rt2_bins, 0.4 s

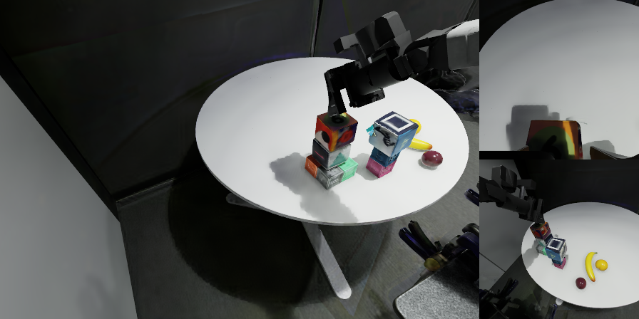R 556 99 243, 73 -3 -68, -3 -100 0, 74. Camera 150 541 654, 66 -23 -72, -42 -90 -9

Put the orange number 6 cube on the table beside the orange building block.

0 127 132 125 128 128 128 0
